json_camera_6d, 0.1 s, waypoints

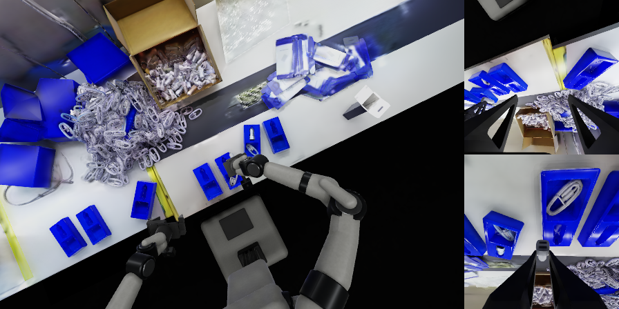R 12 32 985, -10 -12 99, -90 44 -4, 20. L -246 255 897, -3 -28 96, -100 10 0, 89. Camera 1079, 0 -11 -99
{"right": {"position": [0.012, 0.032, 0.985], "rotation": [0.433, 0.888, 0.155, -0.895, 0.443, -0.041], "gripper": 0.020}, "left": {"position": [-0.246, 0.255, 0.897], "rotation": [0.095, 0.955, 0.282, -0.995, 0.098, 0.002], "gripper": 0.089}}

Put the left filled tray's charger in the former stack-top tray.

{"right": {"position": [-0.018, 0.050, 0.988], "rotation": [0.450, 0.878, 0.165, -0.884, 0.464, -0.055], "gripper": 0.015}, "left": {"position": [-0.285, 0.278, 0.885], "rotation": [0.085, 0.955, 0.284, -0.996, 0.092, -0.012], "gripper": 0.090}}
